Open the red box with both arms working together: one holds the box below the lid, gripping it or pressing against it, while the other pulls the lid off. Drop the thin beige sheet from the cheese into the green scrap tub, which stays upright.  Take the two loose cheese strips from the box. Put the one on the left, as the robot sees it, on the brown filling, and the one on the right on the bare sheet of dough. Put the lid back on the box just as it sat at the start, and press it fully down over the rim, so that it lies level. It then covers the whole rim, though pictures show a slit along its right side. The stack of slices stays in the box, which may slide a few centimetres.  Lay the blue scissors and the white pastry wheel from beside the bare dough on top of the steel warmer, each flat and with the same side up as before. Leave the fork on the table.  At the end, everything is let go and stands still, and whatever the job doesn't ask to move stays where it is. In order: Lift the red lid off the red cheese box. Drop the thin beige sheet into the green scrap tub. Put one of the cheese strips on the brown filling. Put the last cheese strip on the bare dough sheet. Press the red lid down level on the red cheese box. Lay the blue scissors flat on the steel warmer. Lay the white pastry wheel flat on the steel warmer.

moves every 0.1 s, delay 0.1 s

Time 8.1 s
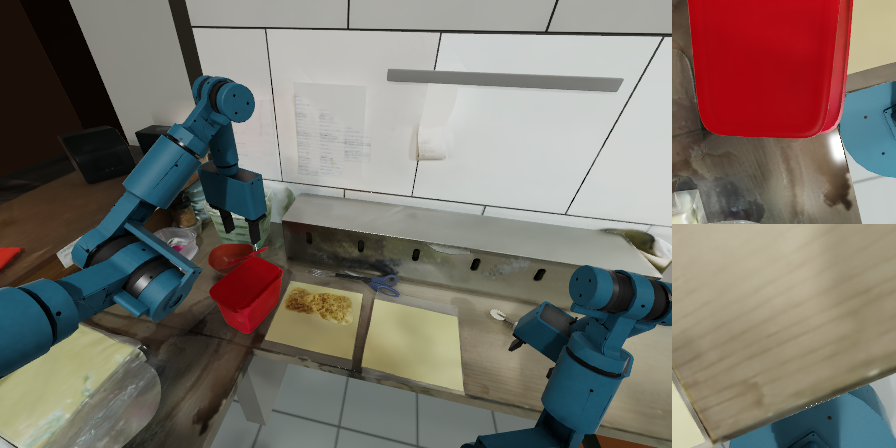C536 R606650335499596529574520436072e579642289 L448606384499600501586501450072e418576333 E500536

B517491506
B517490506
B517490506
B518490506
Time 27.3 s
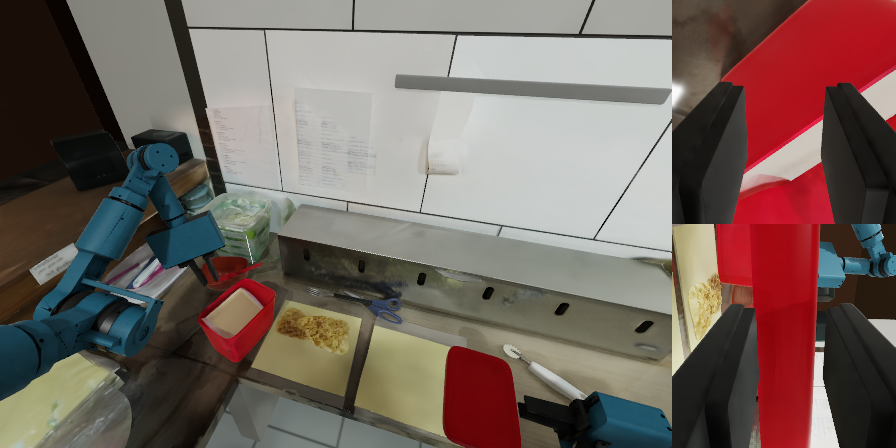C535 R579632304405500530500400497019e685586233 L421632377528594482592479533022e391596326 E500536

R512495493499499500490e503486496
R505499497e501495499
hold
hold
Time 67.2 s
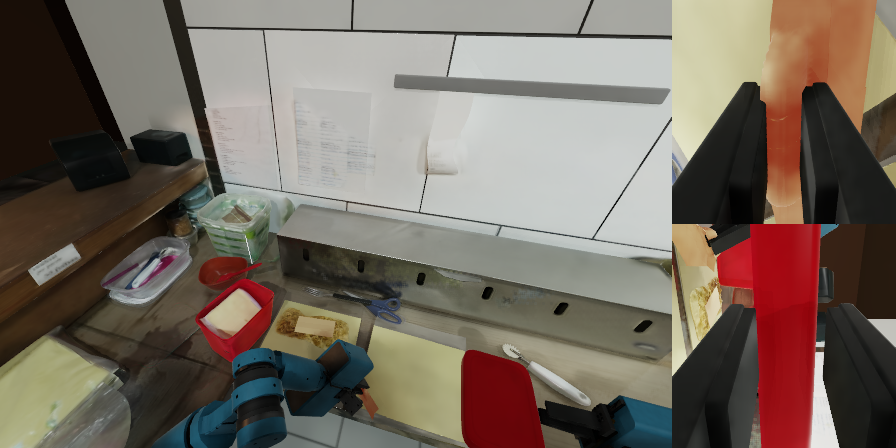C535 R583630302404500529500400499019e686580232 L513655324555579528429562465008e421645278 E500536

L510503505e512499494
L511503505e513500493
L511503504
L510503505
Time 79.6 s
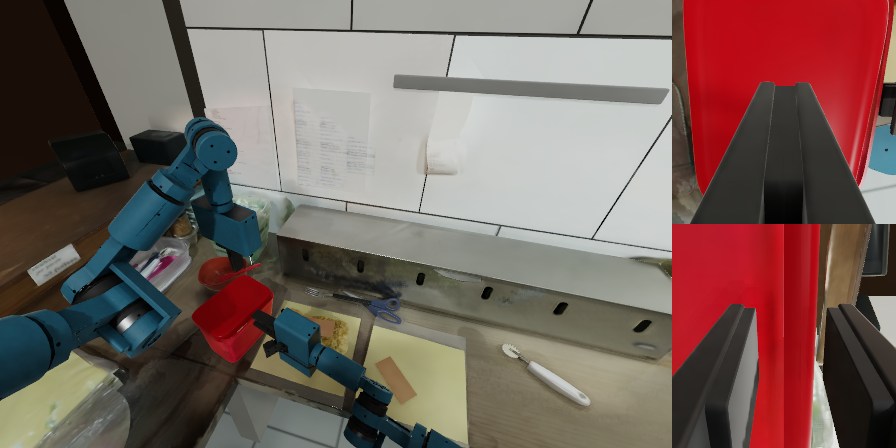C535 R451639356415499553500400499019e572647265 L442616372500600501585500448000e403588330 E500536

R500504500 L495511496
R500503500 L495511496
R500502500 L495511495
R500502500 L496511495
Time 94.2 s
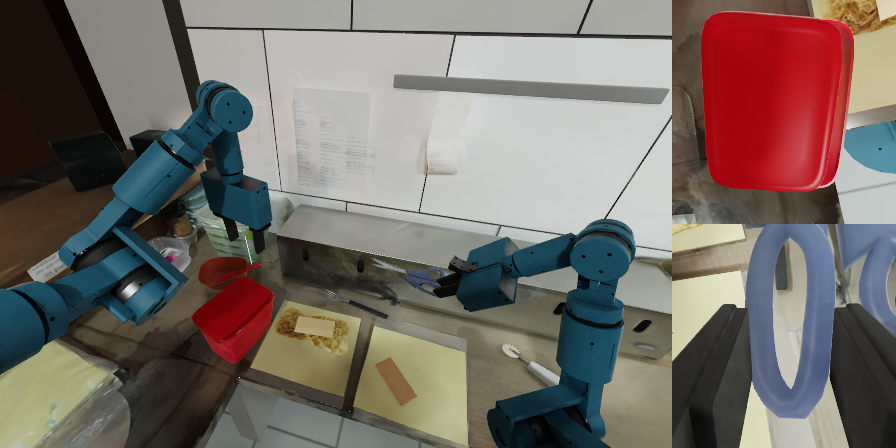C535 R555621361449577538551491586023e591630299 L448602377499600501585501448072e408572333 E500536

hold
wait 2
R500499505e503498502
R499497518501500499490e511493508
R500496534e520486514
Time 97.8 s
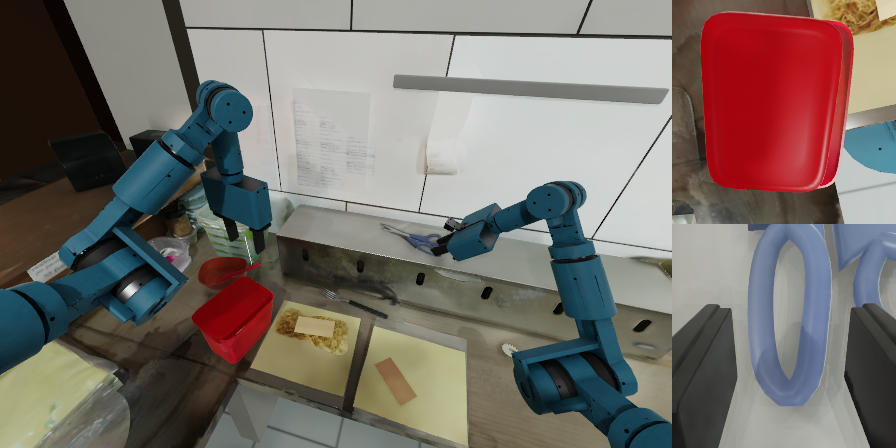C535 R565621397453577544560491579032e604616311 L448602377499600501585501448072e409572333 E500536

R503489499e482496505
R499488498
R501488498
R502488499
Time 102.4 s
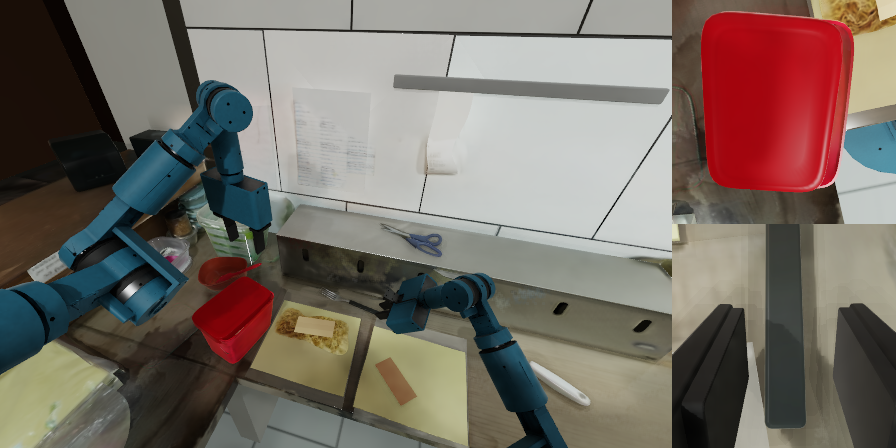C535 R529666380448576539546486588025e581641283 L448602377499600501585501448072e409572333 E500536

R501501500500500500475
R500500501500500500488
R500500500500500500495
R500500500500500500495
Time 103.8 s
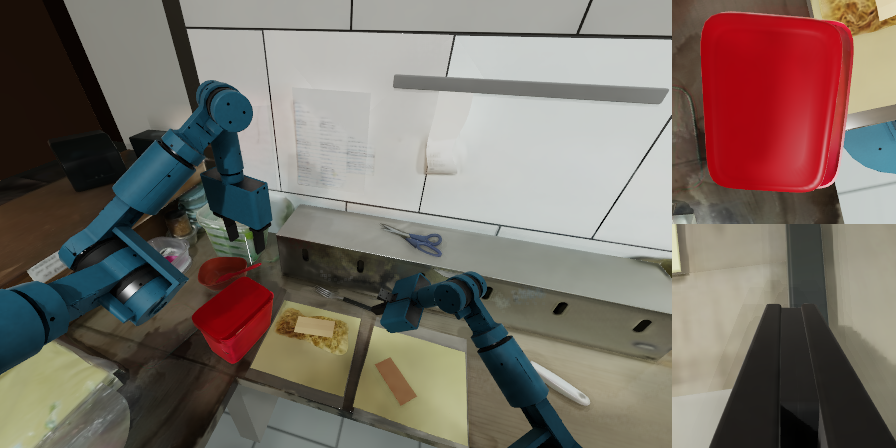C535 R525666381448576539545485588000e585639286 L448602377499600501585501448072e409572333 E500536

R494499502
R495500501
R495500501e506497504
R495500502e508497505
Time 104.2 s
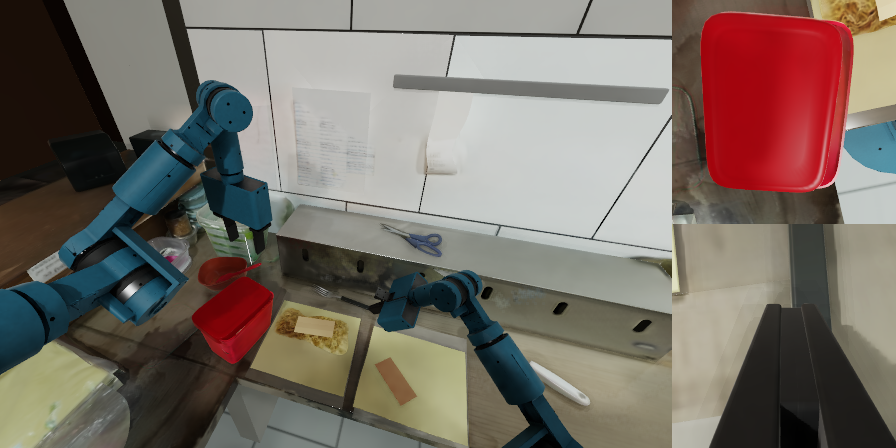C535 R523666382448576539544486588000e584639287 L448602377499600501585501448072e409572333 E500536

R498500502500499500500
R497500501
R497500501
R497499501
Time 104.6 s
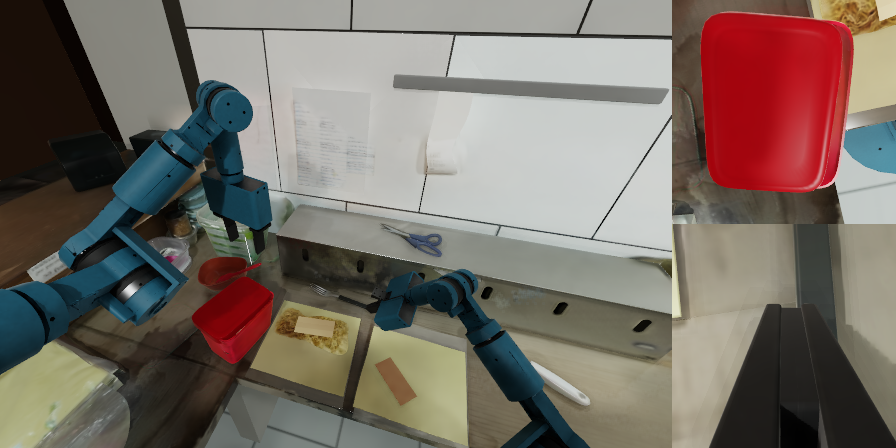C535 R522666383447576539544486588000e586638288 L448602377499600501585501448072e409572333 E500536

R497499501
R497500501
R498500501
R498499501e504498503
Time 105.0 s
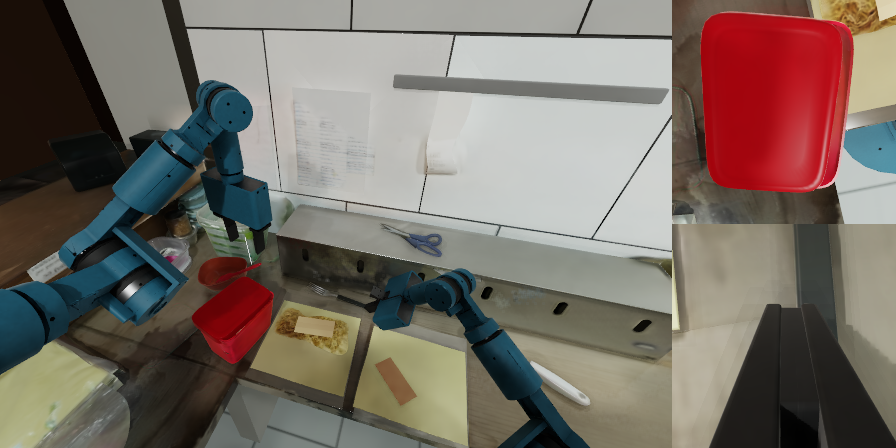C535 R521666383447576538544486589000e585637288 L448602377499600501585501448072e409572333 E500536

R498499501e505498503
R499500501
R498500501
R497499501
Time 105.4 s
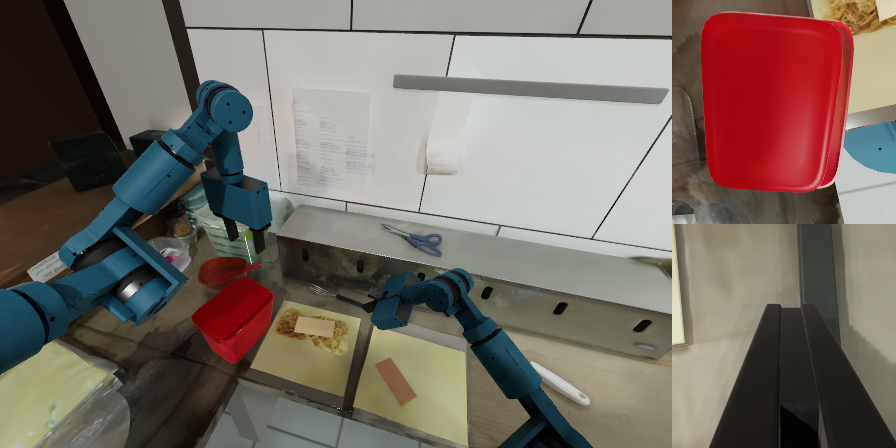C535 R520666383447576538544486589000e586637289 L448602377499600501585501448072e409572333 E500536

R497499501
R498500501500499500500
R498500500
R498499501
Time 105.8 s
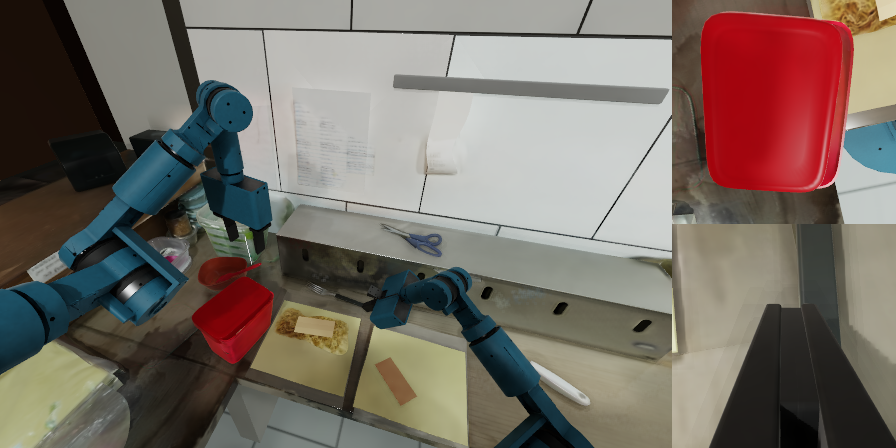C535 R519666384447576538544486589000e586637290 L448602377499600501585501448072e409572333 E500536

hold
hold
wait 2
R500495499
R500490499
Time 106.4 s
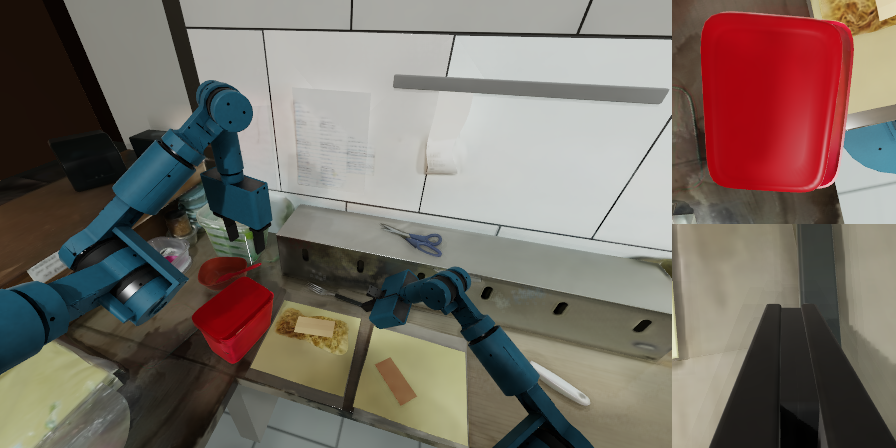C535 R519666384447576538543486589000e586636290 L448602377499600501585501448072e409572333 E500536

R502488498500500500514
R503489496500500500510
R504490496501500500515
R505490496501500500511
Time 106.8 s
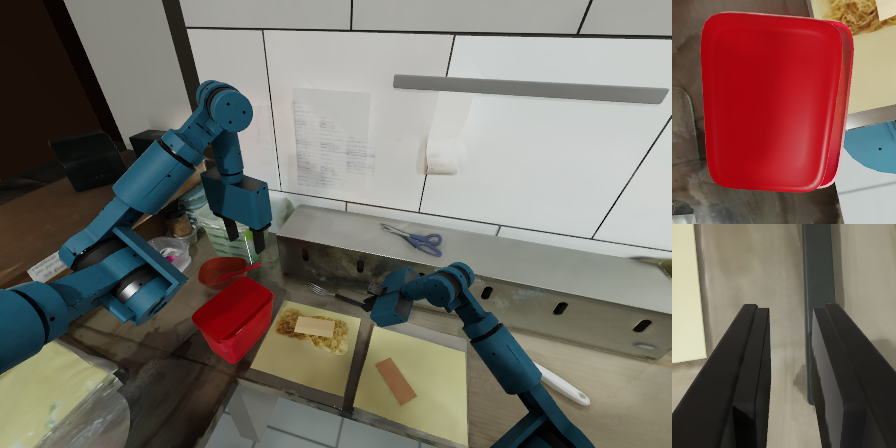C535 R519661382447576538543485589015e586636291 L448602377499600501585501448072e409572333 E500536

R506490495500500500516
R506491495500500500512
R505491495500501500515
R505490495500501500512
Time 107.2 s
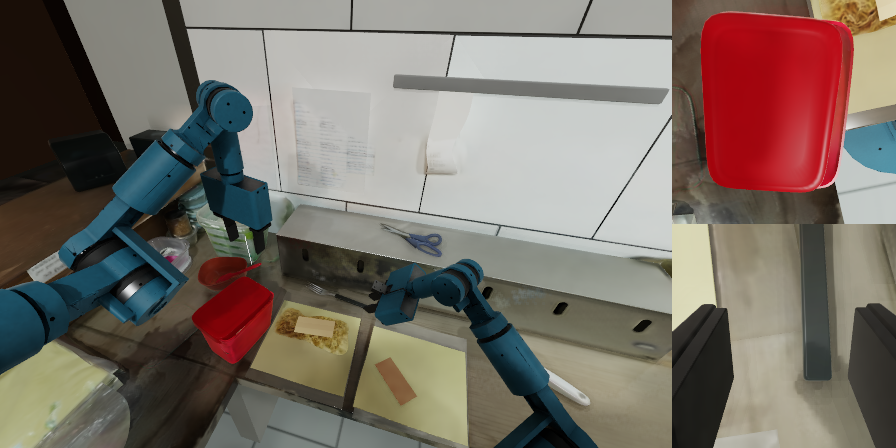C535 R521657380447576538543485589038e587636290 L448602377499600501585501448072e409572333 E500536

R503494498
hold
hold
hold
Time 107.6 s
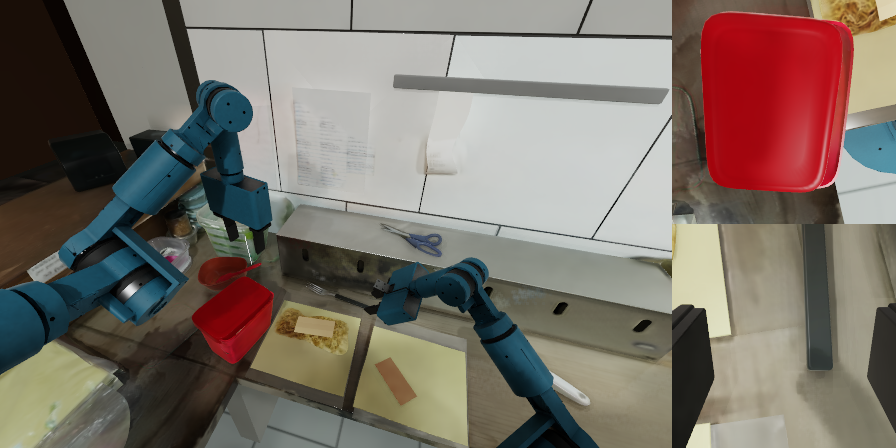C535 R522655379447576538543485589045e588637290 L448602377499600501585501448072e408572333 E500536

R508500496498501501500e504502498
R531500486495503502500e514508491
R559501473493507502500e525514481
R580501461491510502500e534518472
R592500451491511501500e539518467
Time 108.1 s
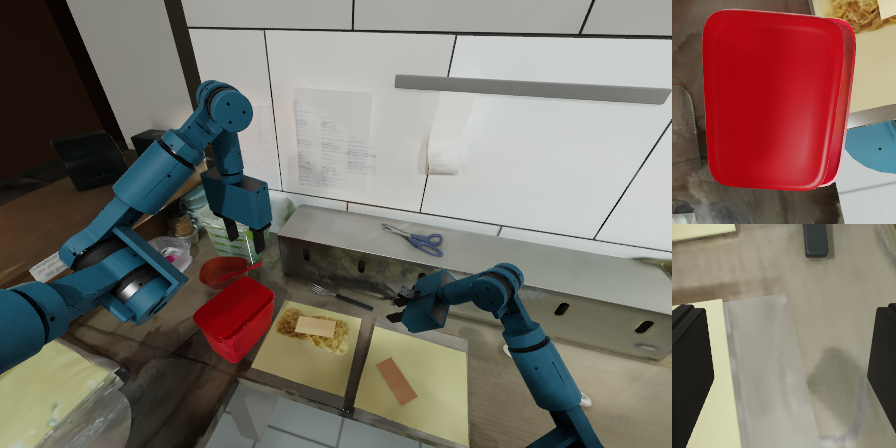C535 R540655370448578535550494586045e595641284 L448602377499600501585501448072e409572333 E500536

R594498445492511499500e540516464
R586497444494510497500e536512466
R568497453496509496500e528508471
R541499470498505497500e517504482
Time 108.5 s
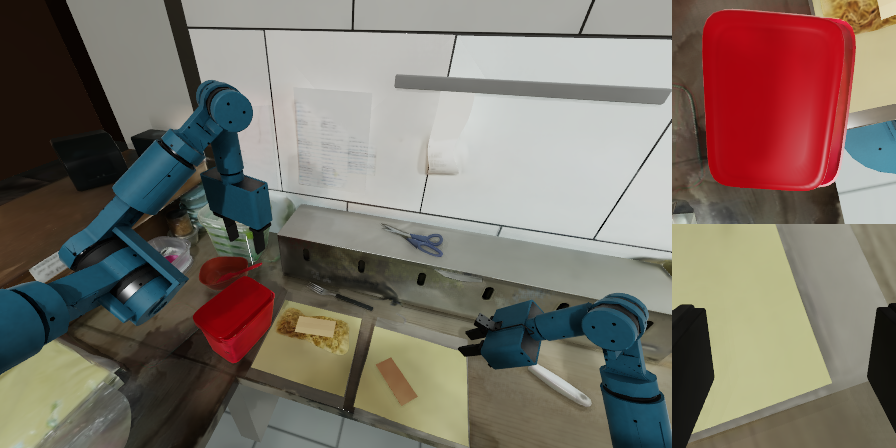C535 R578654346455583534563502578045e610647270 L448602377499600501585501448072e409572333 E500536

R514500489e506501493
R502500498
hold
hold
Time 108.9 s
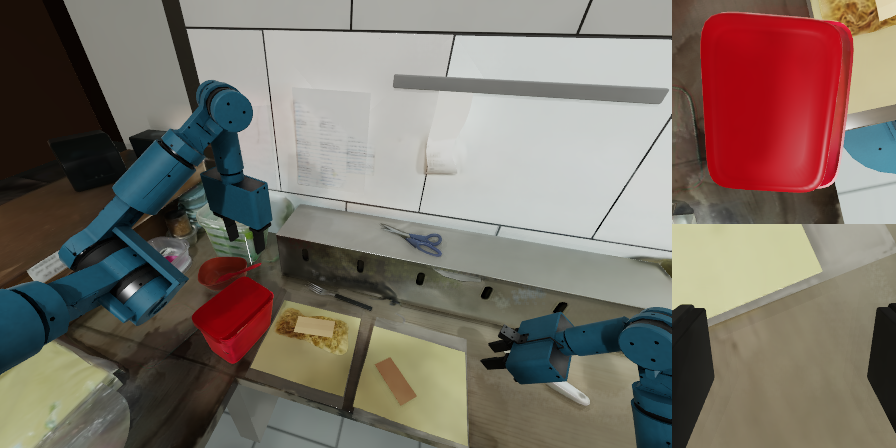C535 R585654340458584534565502576045e615647266 L448602377499600501585501448072e408572333 E500536

hold
R513501498499502499500e508499498
R544504491497505497500e529496491
R575504483496507495500e550491481
R589500477496508493500e558486476
R582494477497508493500e552484476
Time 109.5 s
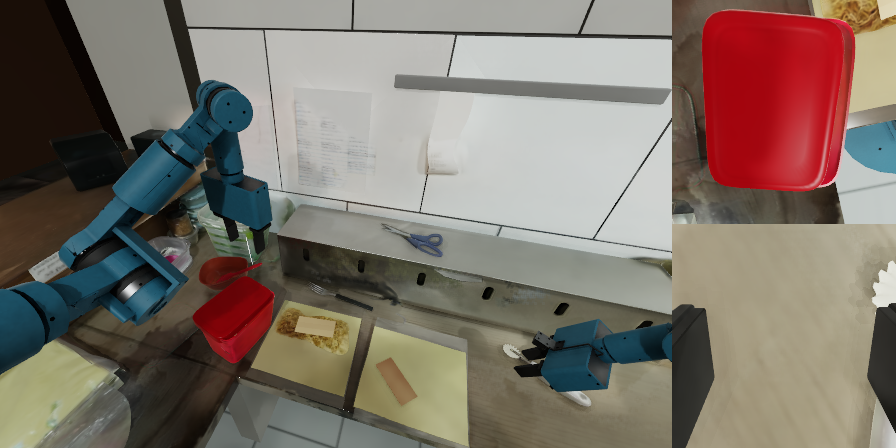C535 R607655335464587534571502570045e627645261 L448602377499600501585501448072e409572333 E500536

R554493484498506495500e534488484
R521497493499502498500e513495493
R503500499
R500500500
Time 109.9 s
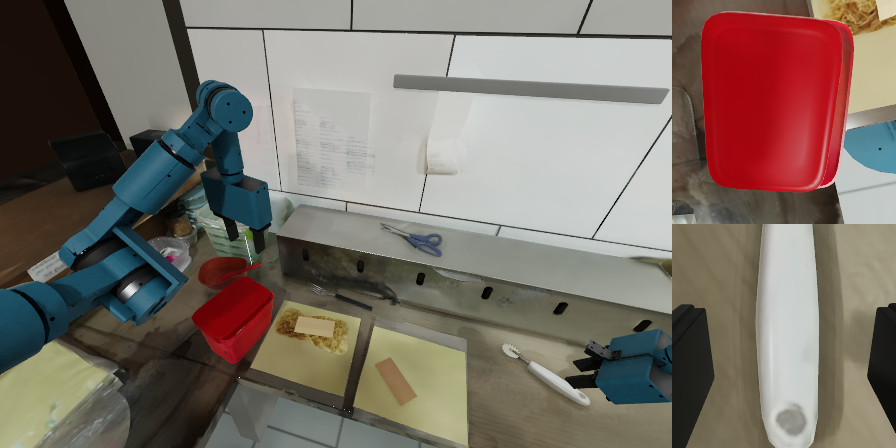C535 R626653329472590533576500566045e640641255 L448602377499600501585501448072e409572333 E500536

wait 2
R498504502
R496507505
R495508505e479509508
R495509505e474511510
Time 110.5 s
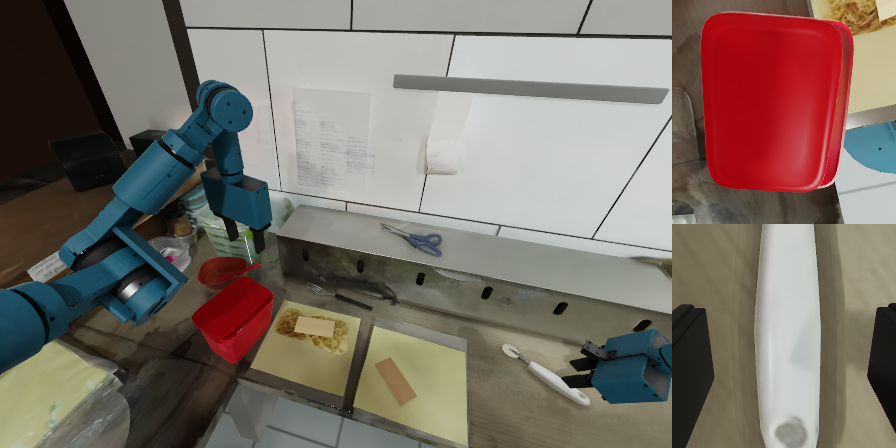C535 R625655330472590533575500566045e639642255 L448602377499600501585501448072e409572333 E500536

R492508507
R494508505
R496509504e483506504
R497509503e480507505
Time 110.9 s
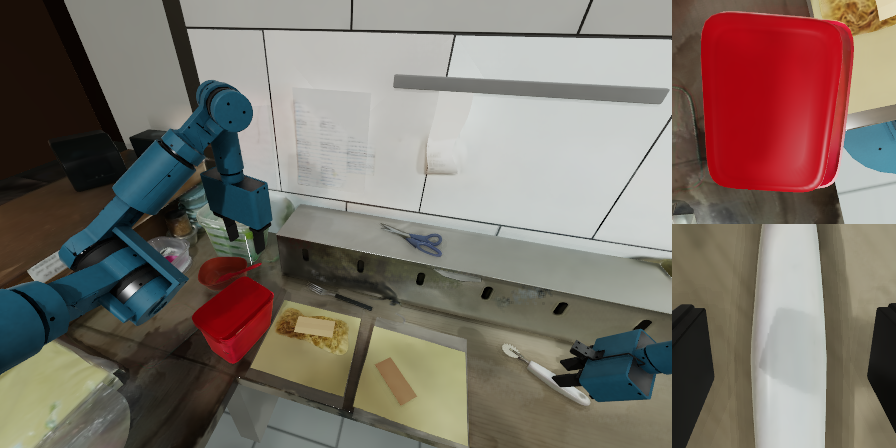C535 R623659332472590533575500566045e632645257 L448602377499600501585501448072e409572333 E500536

R496509503
R498510501
R499510499
R499510499e489505497
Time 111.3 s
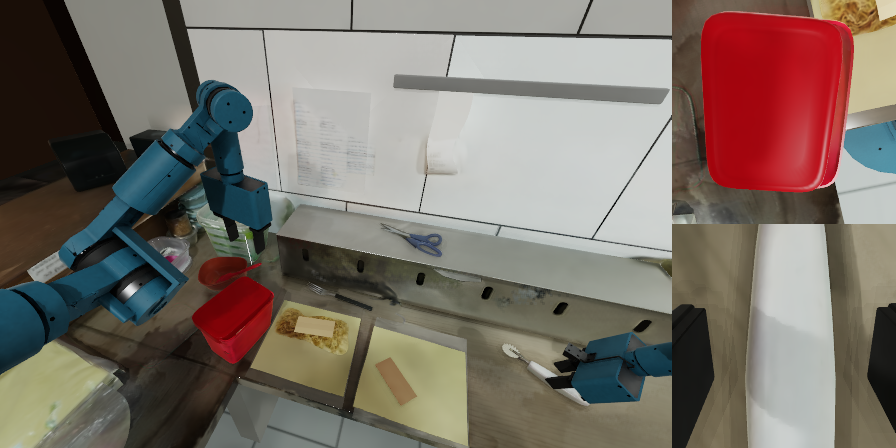C535 R622663333471590533575500566045e627647258 L448602377499600501585501448072e409572333 E500536

R500506500e489504502
R499502501
R500502500
R500502500500500500460
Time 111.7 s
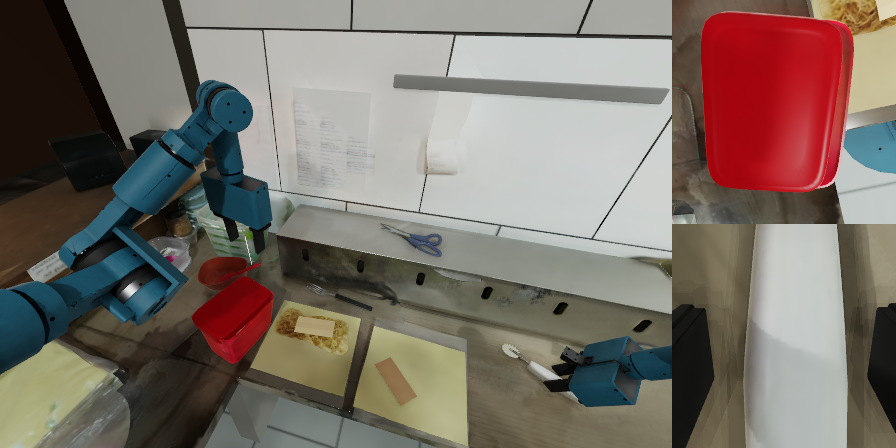C535 R622666333471590533575500566045e624648257 L448602377499600501585501448072e409572333 E500536

R500501500500500500460
R500500500500500500468
R500500500500500500472
R500500500500500500472
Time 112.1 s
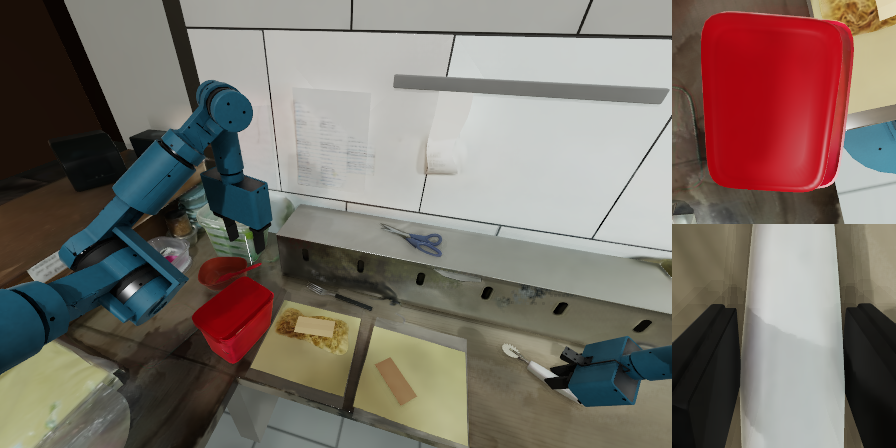C535 R622666333471590533575500566029e624648257 L448602377499600501585501448072e409572333 E500536

R500500500500500500472
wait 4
R500498500
R500497500
R500492499
R499488497e494499510
R499488497501501500490e491500511
R498488497501503500490
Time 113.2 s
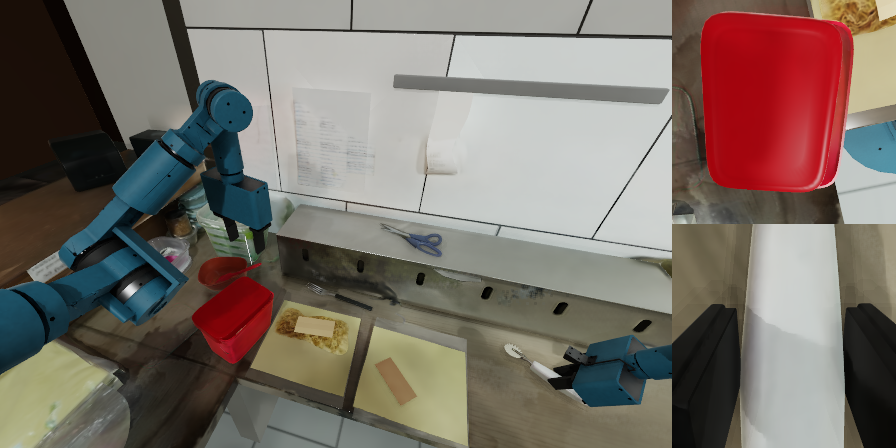C535 R622663332471590532575500566029e623648259 L448602377499600501585501448072e409572333 E500536

R498488496500504500490
R498488496500505500490
R499493498e489500508
Re491501506
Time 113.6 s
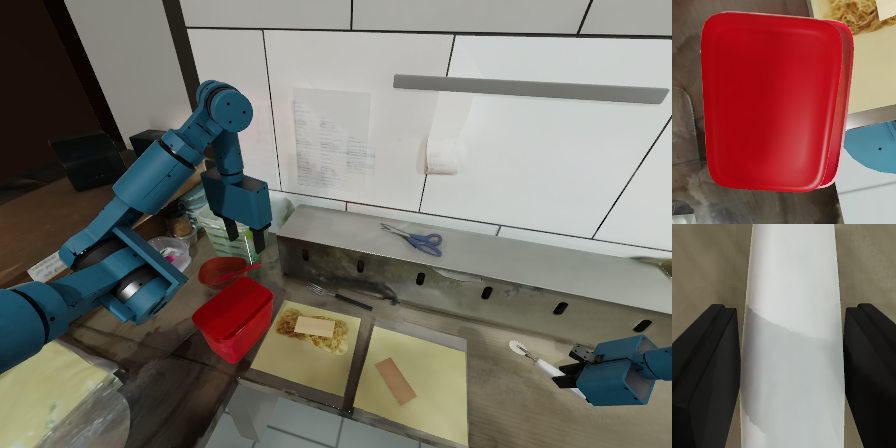C535 R621658330474590534579500561029e621648262 L448602377499600501585501448072e409572333 E500536

hold
hold
hold
R498492505500499501490e500497510
R493472516501498502490e502486534
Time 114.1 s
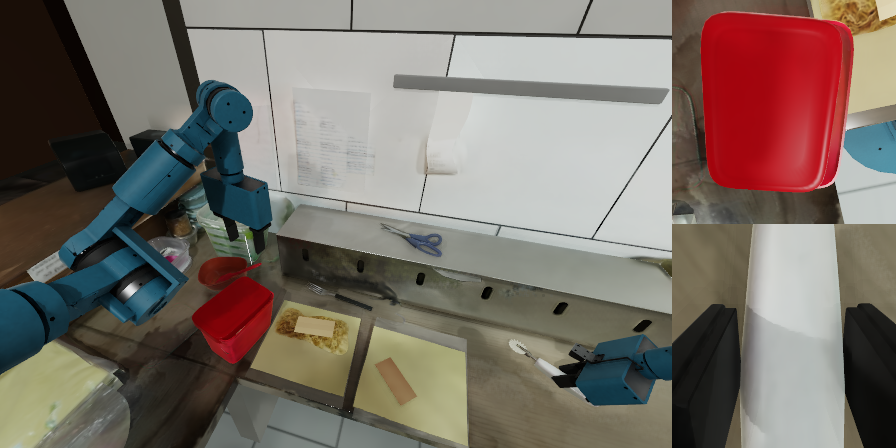C535 R621657330473590534579500561029e619647266 L448602377499600501585501448072e409572333 E500536

R491448526501497502490e503472559
R492432528501497501490e504458573
R496427525502497499490e504450571
R501436518503497497490e504452557
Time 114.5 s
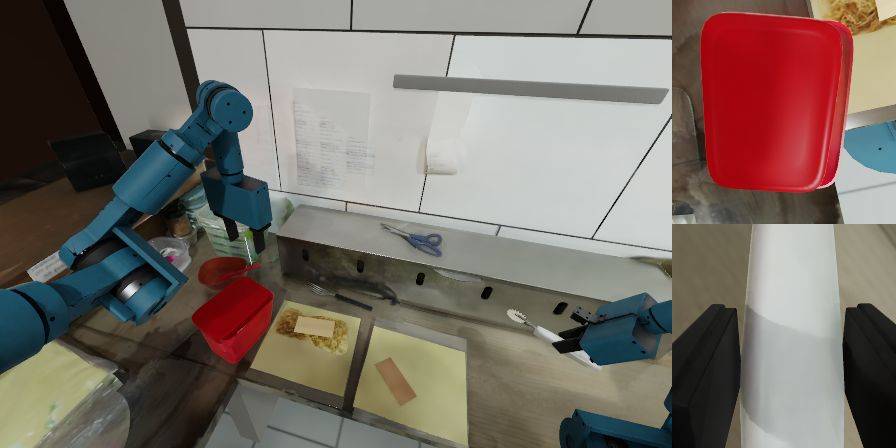C535 R617635339470589533576502565029e620635288 L448602377499600501585501448072e408572333 E500536

R503457510503499497490e502466535
R501483504e501486513
R500496501
hold
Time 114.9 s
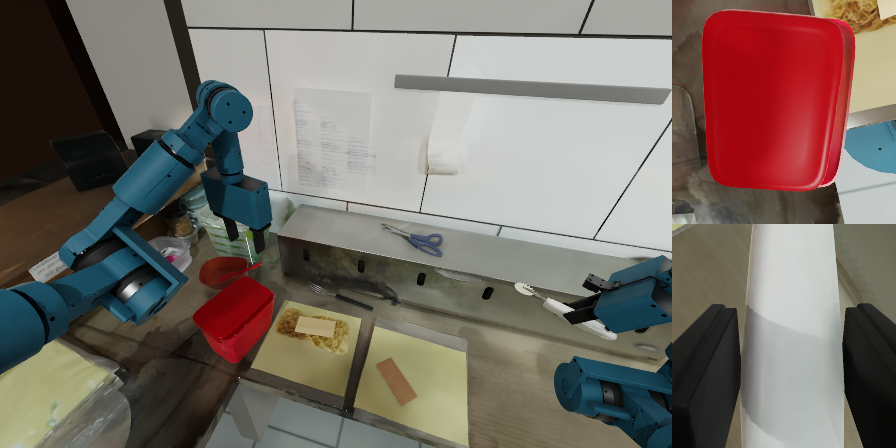C535 R618620343472589535575498566029e622623302 L448602377499600501585501448072e409572333 E500536

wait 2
R500499505e502498501
R500494519500499500490e509492503
R500490534500498500490e517484506
R503490545499498499490e523479507
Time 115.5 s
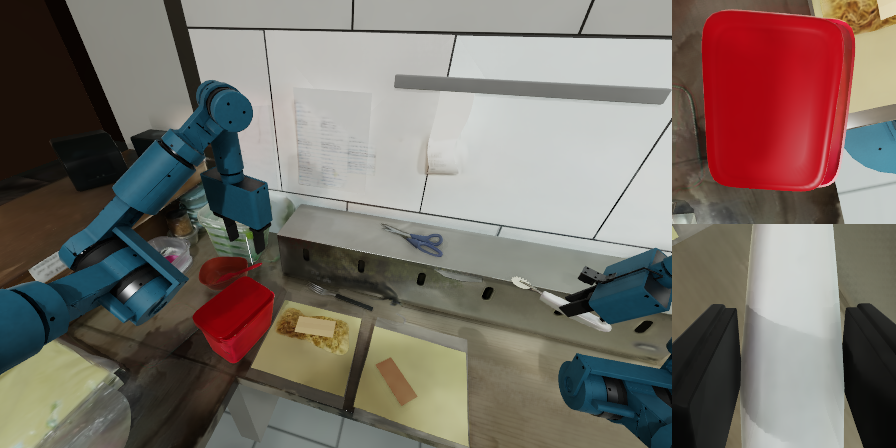C535 R618619349471589535575498566029e625620302 L448602377499600501585501448072e409572333 E500536

R507493551e527475506
R513497551499502500490e528473505
R519501548499505500490e526474503
R522504541499506500490e523476502
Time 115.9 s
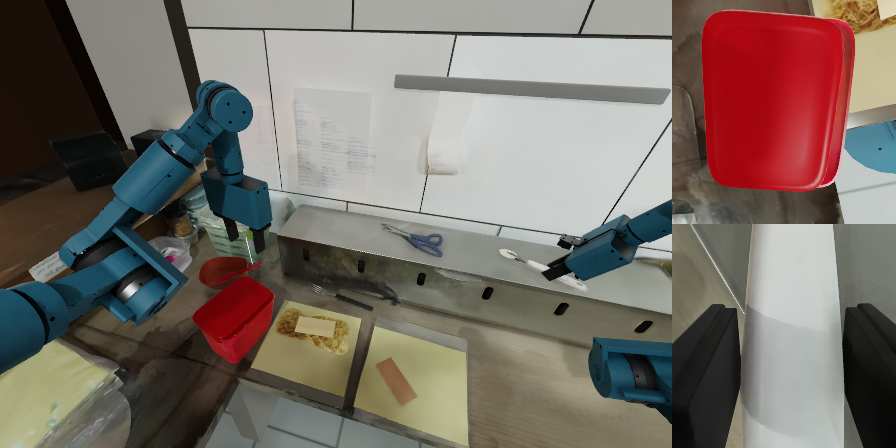C535 R621616371472590534575499566029e635610304 L448602377499600501585501448072e409572333 E500536

R521504530499505500490e518481501
R515503517499503500490e511488500
R506501505e504495500
hold
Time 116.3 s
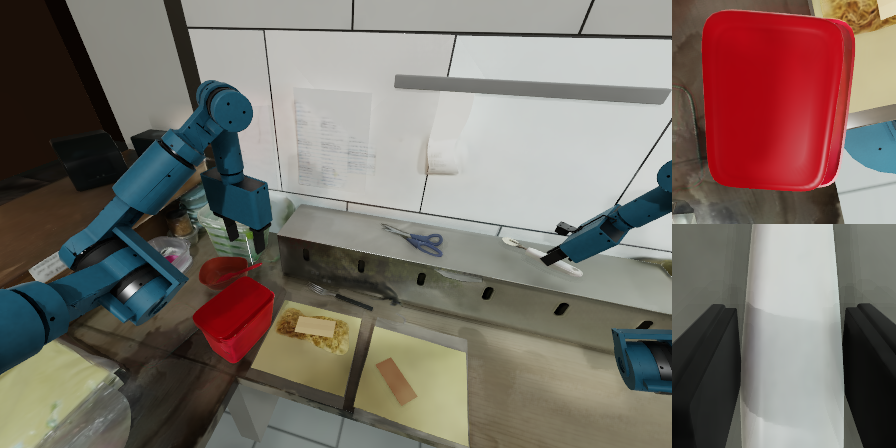C535 R629618382474590534579500561029e642603305 L448602377499600501585501448072e409572333 E500536

hold
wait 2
R500504500
R500508500
R500509500
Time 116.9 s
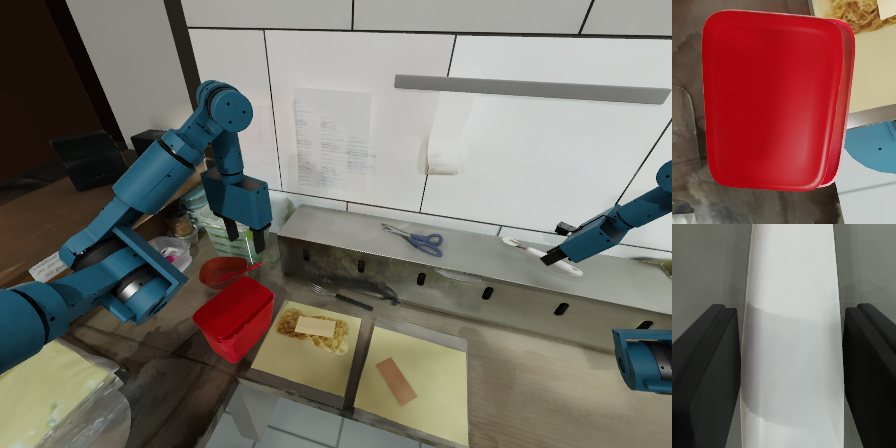C535 R629619383474590535579500561029e642604304 L448602377499600501585501448072e409572333 E500536

R500509500e487510502
R500508500e484510504
R497506501
R499503500500500501516
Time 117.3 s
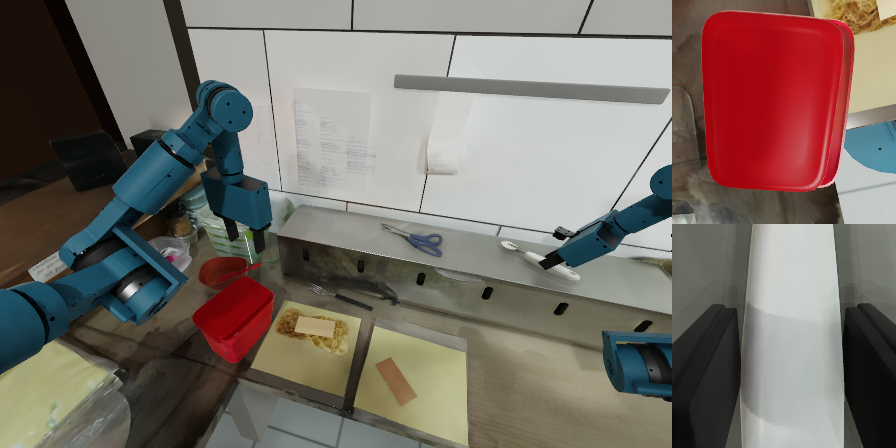C535 R629622383474590535579499561029e639607305 L448602377499600501585501448072e409572333 E500536

R500500499500500500516
R500500500500500500511
hold
hold
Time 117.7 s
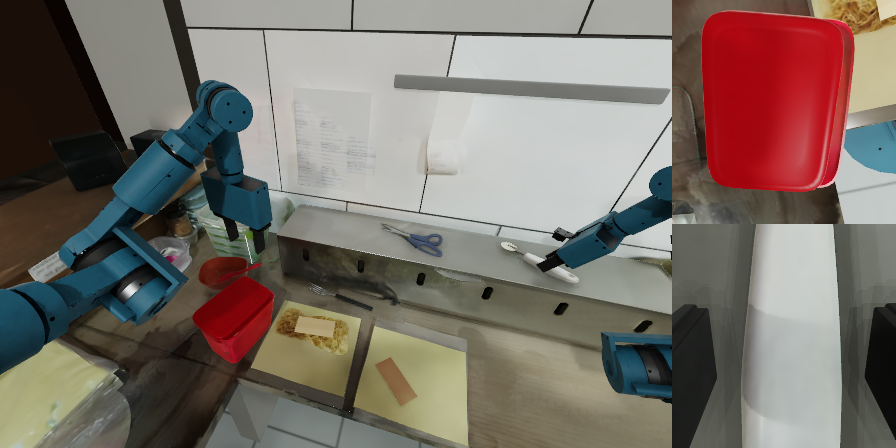C535 R629623382473590535579500561044e638607305 L448602377499600501585501448072e409572333 E500536

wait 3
R501495499
R502490497
R502489497e491497507
R502489498e489498509
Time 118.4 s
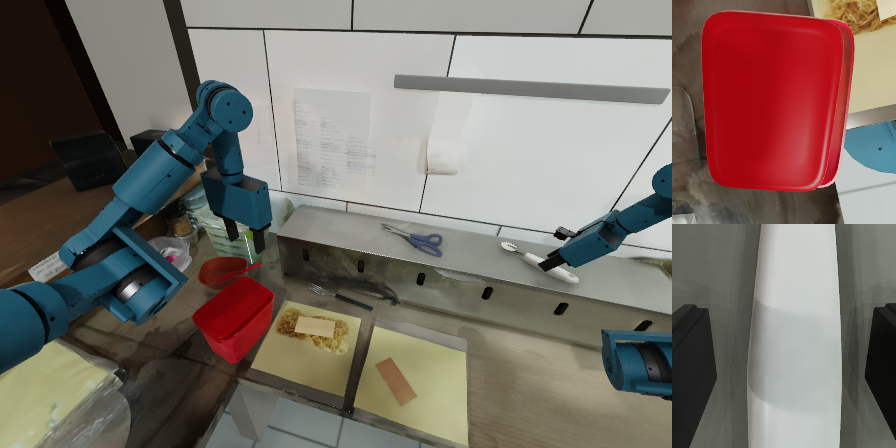C535 R630621381474590534579500561044e638606305 L448602377499600501585501448072e409572333 E500536

R500489499
R501489499
R502489498
R502489498e493495507
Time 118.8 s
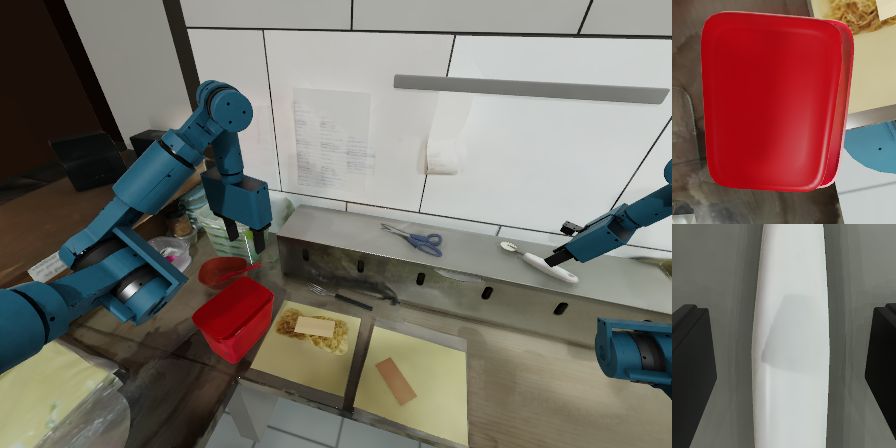C535 R630616381473590534579500561044e636604308 L448602377499600501585501448072e409572333 E500536

R502489498500500500522e491495508
R500488499501500500522
R502488497501500500512
R503489496
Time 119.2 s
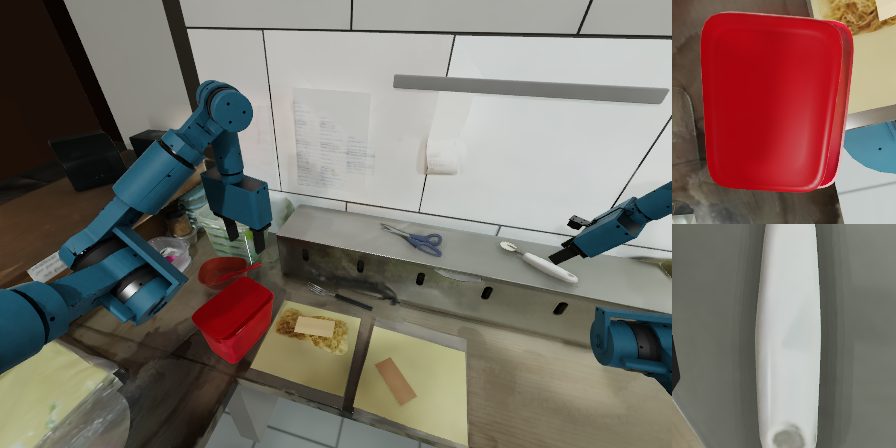C535 R631611379474590535579500561066e634602310 L448602377499600501585501448072e409572333 E500536

R504488496
R504488495e495492507
R504488496e494492507
R502488497
